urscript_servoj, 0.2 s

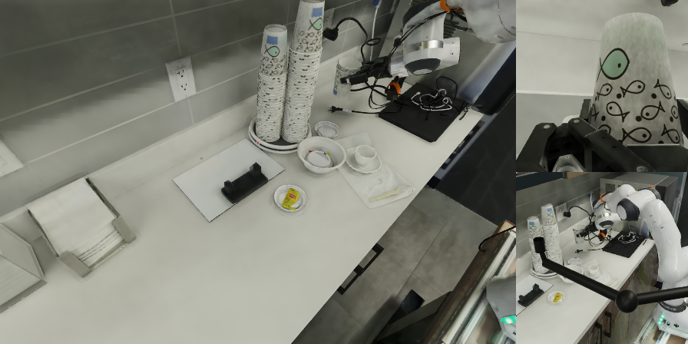R joints -8 38 -19 -95 103 139 -118, 772 -247 139, 83 25 -51, -29 96 -2, 80. Camera 269 607 620, 50 -43 -75, -63 -78 3
servoj([-0.1410, 0.6550, -0.3320, -1.6622, 1.7928, 2.4308, -2.0587])
rq_move(22)

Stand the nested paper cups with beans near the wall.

servoj([-0.1470, 0.7973, -0.3216, -1.4835, 1.8037, 2.4726, -1.9685])
rq_move(24)
